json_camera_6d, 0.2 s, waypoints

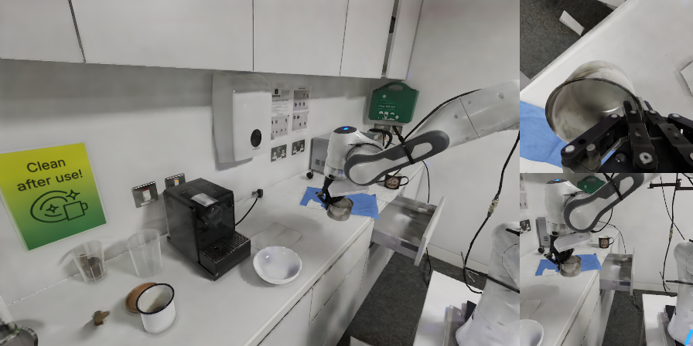R 278 141 940, 0 83 56, -98 11 -16, 6. Camera 602, 0 -93 -36
{"arm": {"position": [0.278, 0.141, 0.940], "rotation": [0.195, 0.550, -0.812, -0.981, 0.111, -0.161], "gripper": 0.006}}

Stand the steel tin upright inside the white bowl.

{"arm": {"position": [0.220, 0.159, 0.879], "rotation": [0.316, 0.525, -0.790, -0.949, 0.167, -0.269], "gripper": 0.000}}
